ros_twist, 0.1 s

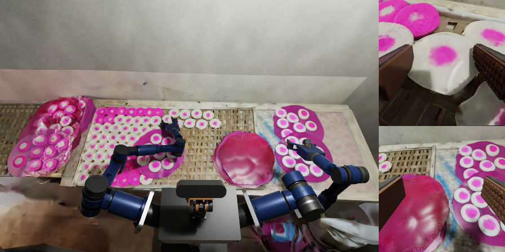R 318 -506 354, 76 3 -65, -2 -100 -7, 75. L 663 201 19, 80 34 -50, 39 -92 -1, 62. Camera -188 32 1352, 51 0 -86, 1 -100 0

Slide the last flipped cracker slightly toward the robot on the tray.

right_twist: {linear: {x: 0.000, y: 0.000, z: 0.000}, angular: {x: 0.00, y: 0.00, z: 0.00}}
right_gripper: {position: 0.075}
left_twist: {linear: {x: -0.063, y: 0.007, z: 0.008}, angular: {x: 0.00, y: 0.00, z: 0.00}}
left_gripper: {position: 0.045}
